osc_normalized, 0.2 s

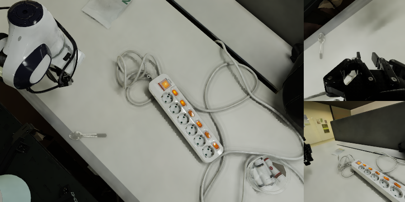R 375 130 118, -2 -2 -100, 57 82 -2, 36. Camera 311 -277 1039, 19 18 -97, 69 -73 0

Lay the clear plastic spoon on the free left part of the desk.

[-0.093, -0.143, -0.025, -0.005, 0.007, -0.048, 0.19]
